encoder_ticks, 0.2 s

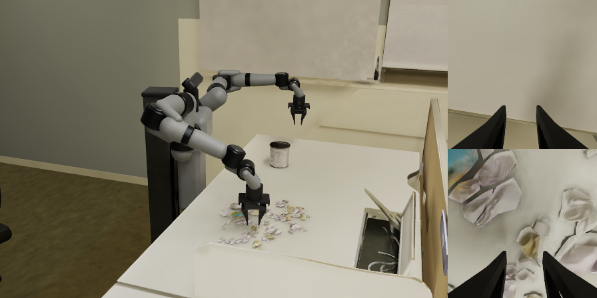R joints -90 98 -95 -107 0 -5 -67, 313 -418 31, -1 1 -100, 100 6 -1, 34. L joints -41 89 -19 -107 2 7 -94, 470 419 130, 0 -1 -100, -100 0 0, 28. Torso joints 517. Base. Camera 396 -1879 823, -12 93 -34, 99 12 0
1028,3162,968,826,2043,1994,1286,34,1582,3057,1827,825,2071,2125,984,28,517,0,0,2048

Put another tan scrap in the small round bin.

1034,3159,966,830,2041,1994,1297,35,1582,3057,1827,825,2071,2125,984,28,517,0,0,2048
